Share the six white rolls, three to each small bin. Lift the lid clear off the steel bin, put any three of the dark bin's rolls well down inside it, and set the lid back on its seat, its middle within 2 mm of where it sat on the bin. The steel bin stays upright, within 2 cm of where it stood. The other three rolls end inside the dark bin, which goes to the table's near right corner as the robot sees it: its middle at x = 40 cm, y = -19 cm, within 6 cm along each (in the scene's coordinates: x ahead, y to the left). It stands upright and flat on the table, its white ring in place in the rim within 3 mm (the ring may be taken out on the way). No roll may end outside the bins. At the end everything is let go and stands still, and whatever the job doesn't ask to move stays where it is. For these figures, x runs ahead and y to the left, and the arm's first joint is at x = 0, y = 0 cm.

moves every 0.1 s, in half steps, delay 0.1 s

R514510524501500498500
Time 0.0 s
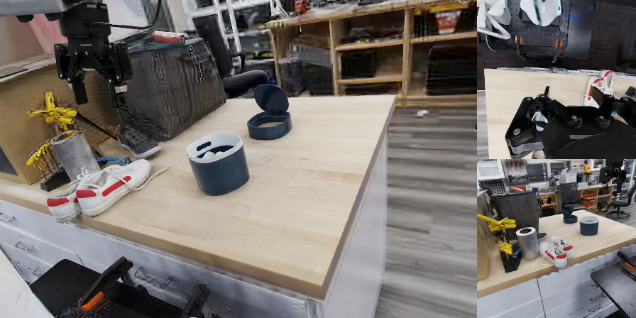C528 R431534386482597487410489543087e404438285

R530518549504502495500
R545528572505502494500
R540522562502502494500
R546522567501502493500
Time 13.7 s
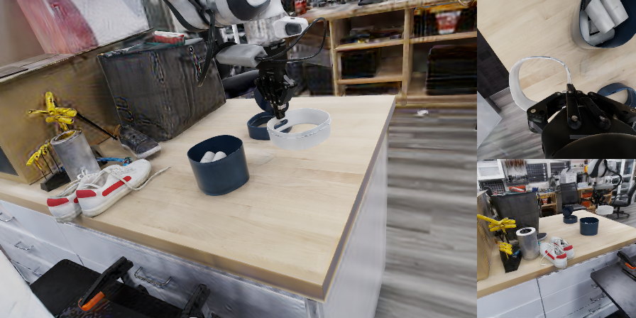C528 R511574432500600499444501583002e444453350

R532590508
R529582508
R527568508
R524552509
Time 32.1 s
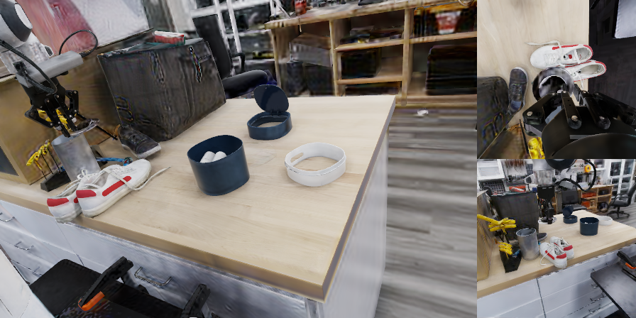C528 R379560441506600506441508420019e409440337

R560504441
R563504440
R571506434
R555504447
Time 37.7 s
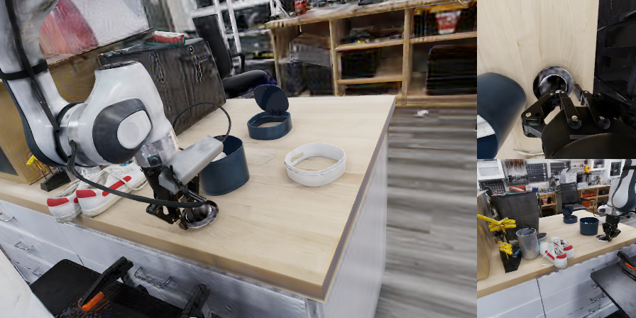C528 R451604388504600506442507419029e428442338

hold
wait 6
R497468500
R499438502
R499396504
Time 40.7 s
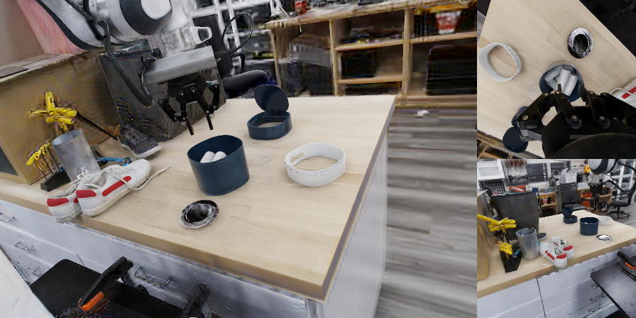C528 R466566421504600504400504492041e423437327

R506514538494524508500
R503512531494520508500
R502512527494518508500
R502510527495518506500
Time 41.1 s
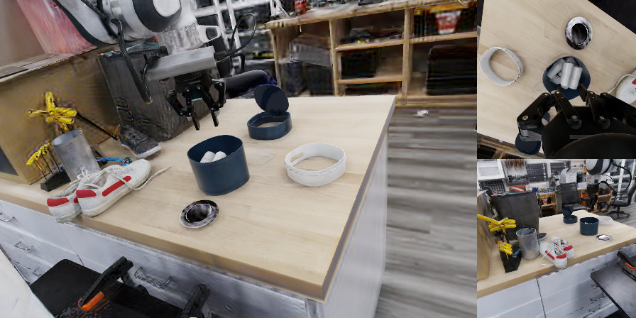C528 R468567426503600503400503506041e426439332

R502510527495516506500
R500512526495516506500
R500512526494516508500
R498512522494512508500
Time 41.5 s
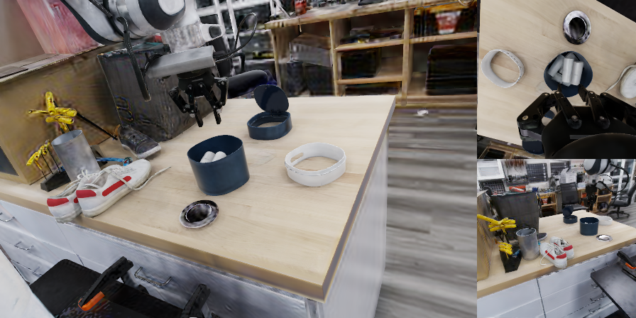C528 R469567429503600503401502514041e427440334

R496512517495508506500
R493512512495504506500
R491512508495502506500
R491510505493502505500
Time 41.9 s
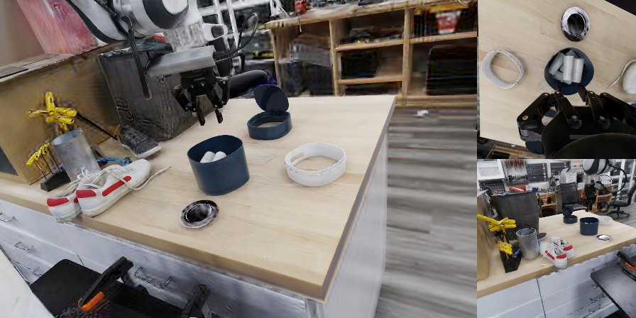C528 R470567431503600502402502518041e428441336

R491510505493502505500
R492508507496502505500
R491506508
R491504505
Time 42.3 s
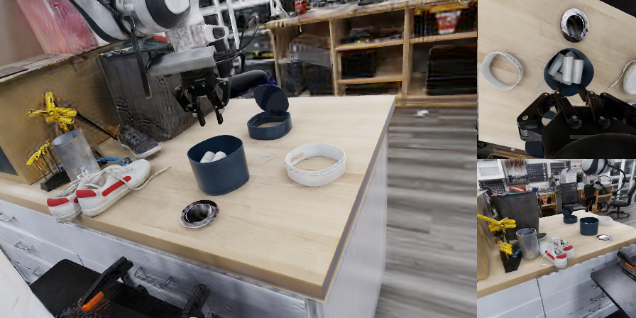C528 R470568431501600500402501519041e428441337

R493502502
R496498499
hold
hold
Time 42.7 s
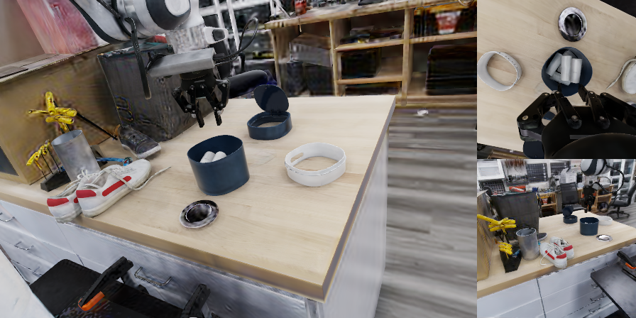C528 R469569432500600500402500519041e429442338

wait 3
R501498498
R500498497
hold
hold
R500522490500500497500
R501546483498502496500
R502570478498502493500
R505586481499504492500
R510590487500502490500
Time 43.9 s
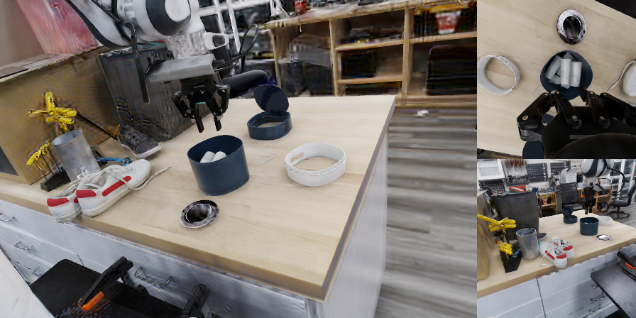C528 R468572430500600499402500521041e429442339

R512590494500500490500
R513582500501498493500
R514574501501498493500
R516562502501498493500
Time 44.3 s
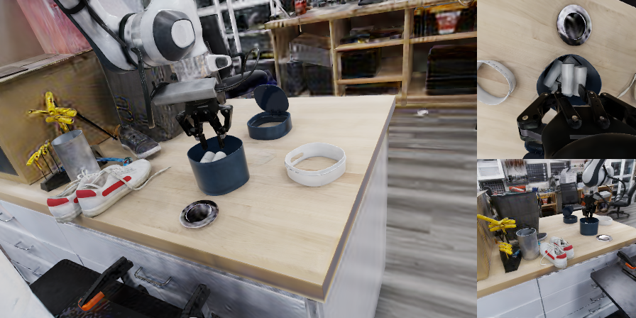C528 R467583428501600498402501522041e432445343

R516552502502498491500
R516544505503498492500
R516540505503498492500
R515534504501498493500
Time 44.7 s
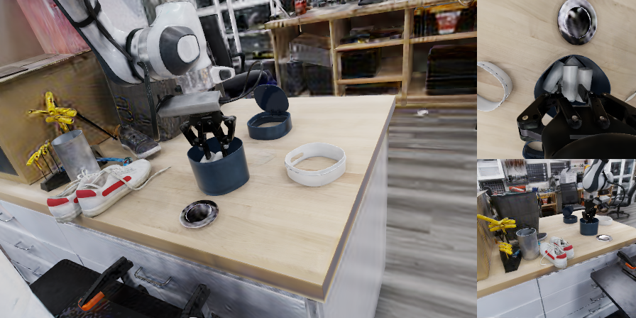C528 R468590428501600498402501522041e433447347

R516532502501498493500
R515532504501498493500
R515534504501498493500
R515534504501498493500
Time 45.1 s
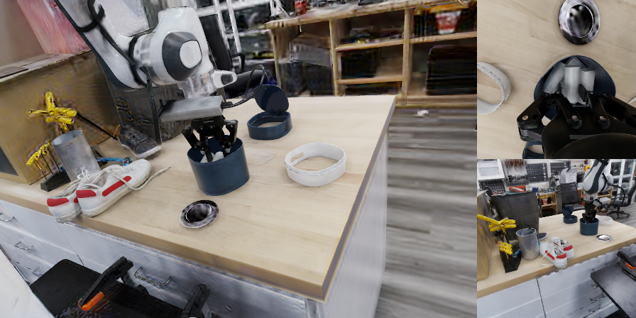C528 R469592428501600498403501522041e434448348

R513532506502498494500
R512528507502498494500
R511524506502496494500
R511520506501496493500
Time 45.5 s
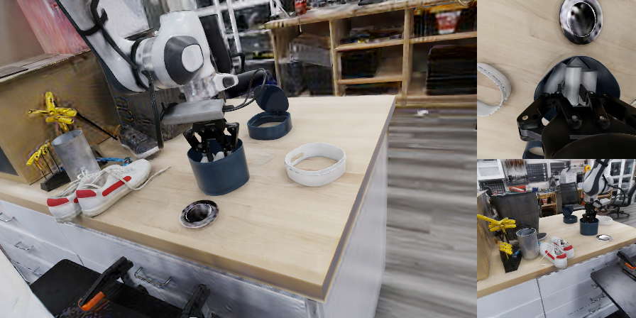C528 R469593428501600498403502523041e435449349

R511520506501496493500
R511520506501496493500
R508518506
R503514505
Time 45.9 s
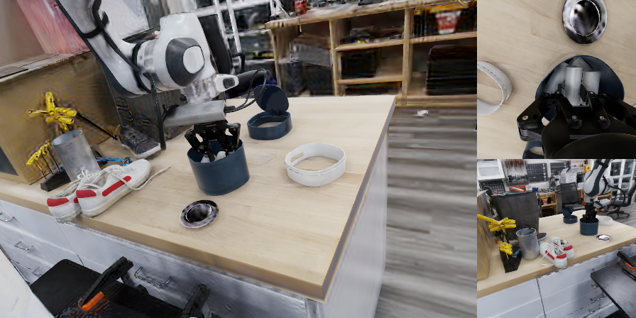C528 R470595428503600498402503521041e435449350

R499508504
R499504504
hold
hold
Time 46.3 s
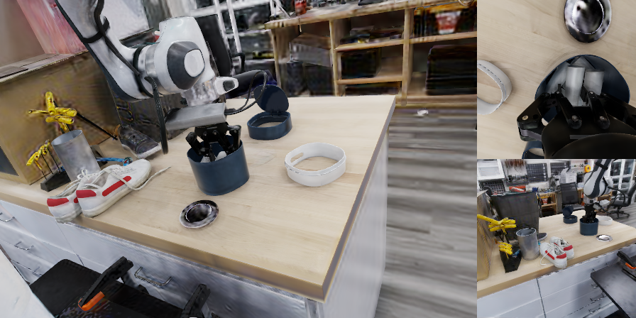C528 R470596428504600499402505521041e435450351

hold
hold
R500500500502502501460
R500500500502502501460
R500500500499500502461
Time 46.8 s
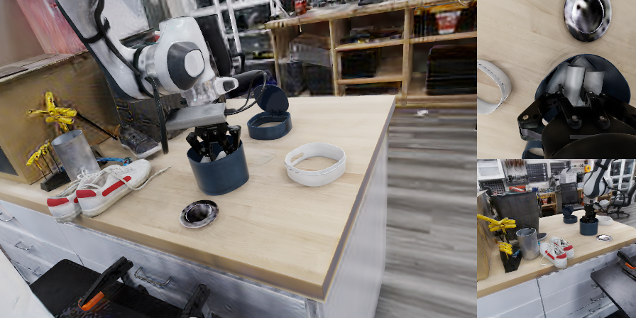C528 R470596429505600499402505521034e435450351

R500498497499500502470
R498496496499500502476
R498496496499500502476
R498496496499500502476
R498496496
R498496496
R498496496
R498496496
R497466498
R497436498
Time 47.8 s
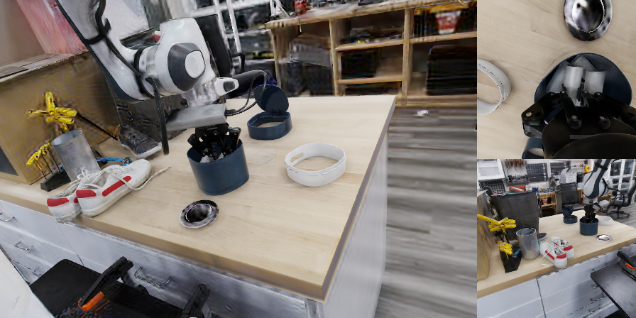C528 R470597429504600498402505521023e435450351

R496408499
R494388501
R490376497
R485372496
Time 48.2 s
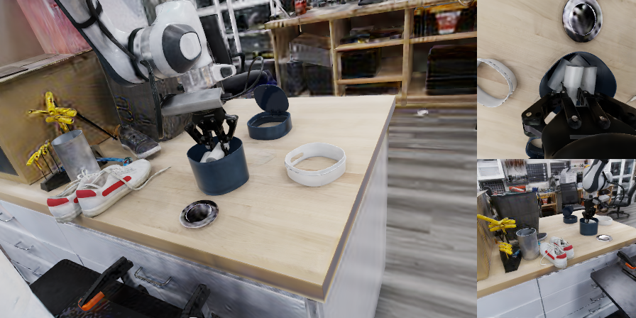C528 R470587429504600497403505522023e433447346

R458404489503500502490
R431438484503502502490
R422470479
R407494472503506502490
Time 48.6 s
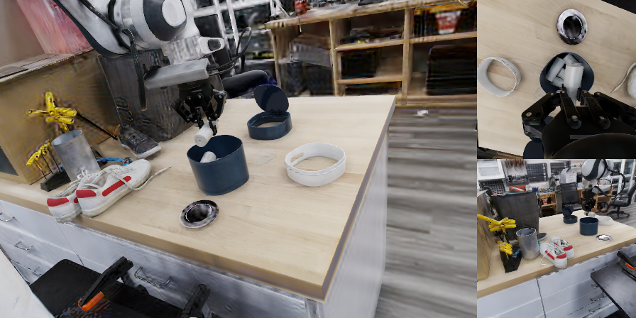C528 R466573430503600498403504522023e428442338

R401502470503508502490
R398502470503508502490
R400504471506508502490
R402508473507508501490
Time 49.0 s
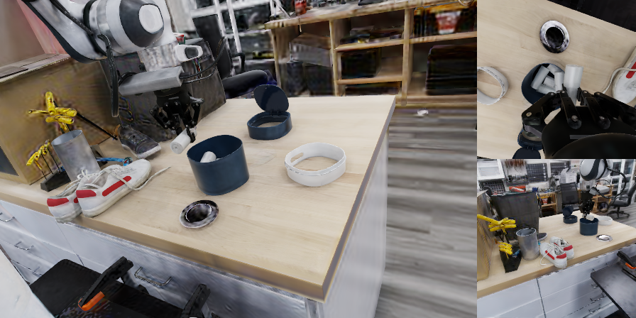C528 R451574426501600496403502524023e424440336

R410510475510510500490
R414524473508510499490
R420534469508510499490
R431536471508508499490
